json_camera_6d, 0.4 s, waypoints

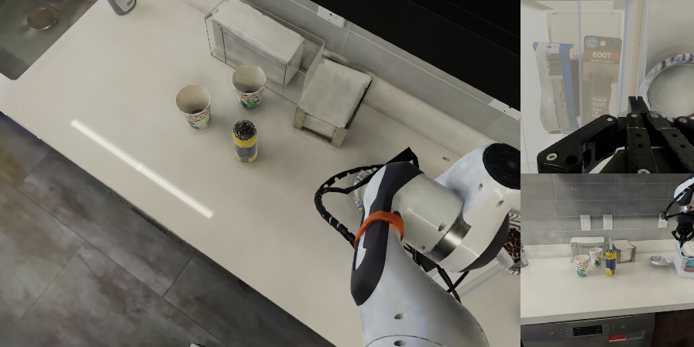R 321 109 811, 2 35 94, -48 -82 32, 2. Camera 959, 1 -33 -94
{"arm": {"position": [0.321, 0.109, 0.811], "rotation": [-0.875, 0.458, -0.157, -0.484, -0.816, 0.316], "gripper": 0.002}}

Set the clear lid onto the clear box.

{"arm": {"position": [0.331, 0.105, 0.822], "rotation": [-0.860, 0.480, -0.175, -0.511, -0.810, 0.289], "gripper": 0.000}}
